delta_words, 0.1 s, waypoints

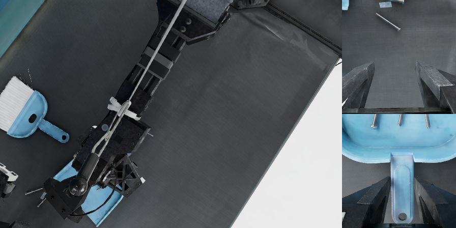R -118 661 -25, 1 100 0, -68 0 74, 24. L -346 615 -102, -1 100 0, -56 -1 -83, 43. Camera 713, 0 99 11, 100 0 0

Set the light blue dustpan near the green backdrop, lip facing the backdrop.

R left 20 up 10 away 50 tipnear 1 cw 16 tipleft 1 close 24 L left 1 tipaway 0 open 1
